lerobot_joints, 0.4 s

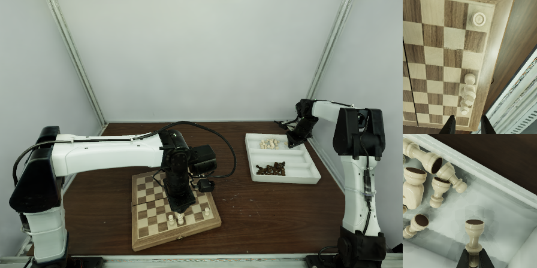R joints -5 134 112 -58 -6 -29, 494 -424 34, 18 7 -98, 41 -91 0, 11. L joints -68 109 93 -75 -1 -1, 135 72 119, -1 2 -100, -92 -39 0, 26. Camera -177 6 656, 78 0 -63, -1 -100 -1
{"right_j1.pos": -4.6, "right_j2.pos": 134.2, "right_j3.pos": 112.0, "right_j4.pos": -57.9, "right_j5.pos": -5.6, "right_j6.pos": -28.6, "right_grip.pos": 12, "left_j1.pos": -67.9, "left_j2.pos": 109.4, "left_j3.pos": 93.5, "left_j4.pos": -75.5, "left_j5.pos": -0.5, "left_j6.pos": -1.1, "left_grip.pos": 28}

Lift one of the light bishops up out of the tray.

{"right_j1.pos": -6.2, "right_j2.pos": 131.9, "right_j3.pos": 107.1, "right_j4.pos": -49.2, "right_j5.pos": -10.5, "right_j6.pos": -30.2, "right_grip.pos": 0, "left_j1.pos": -67.9, "left_j2.pos": 109.4, "left_j3.pos": 93.5, "left_j4.pos": -75.5, "left_j5.pos": -0.5, "left_j6.pos": -1.1, "left_grip.pos": 27}
